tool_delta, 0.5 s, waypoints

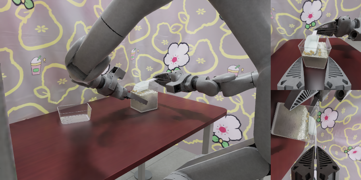R 107 298 1273, -65 8 76, -19 -98 -6, 6. L 8 385 1194, 65 50 57, 65 0 -76, 106. Camera 438, 0 27 96, 100 0 0

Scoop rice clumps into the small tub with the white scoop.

R508499505499507500494 L500500500500500500459
